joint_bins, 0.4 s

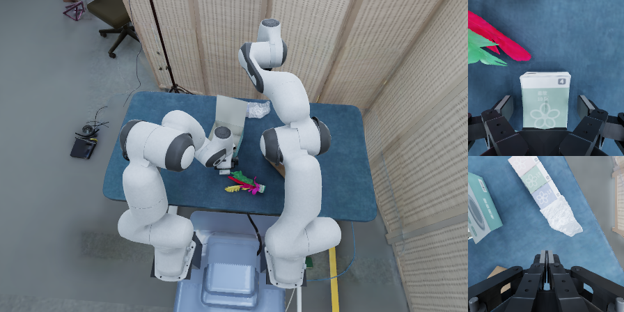R joints 13 38 -4 -64 3 102 -93, 728 -112 291, 0 0 -100, 84 -54 0, 1. L joints -7 19 -17 -146 19 163 90, 399 52 23, 0 0 -100, -8 100 0, 76. Camera -180 -25 1255, 46 2 -89, 6 -100 0

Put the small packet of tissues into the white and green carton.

128 128 128 128 128 128 128 1 129 128 127 128 129 128 128 228
